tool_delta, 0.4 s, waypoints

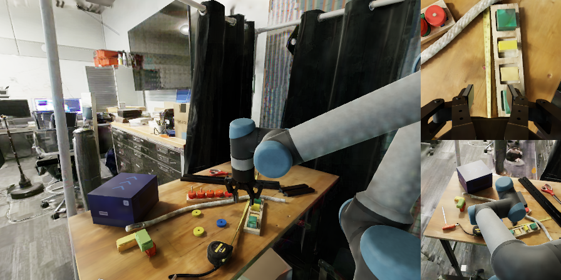R 117 374 610, 9 97 22, 92 1 -40, 44. Camera 461, 0 24 97, 100 1 0

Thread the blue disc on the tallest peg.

R445428500498470515508
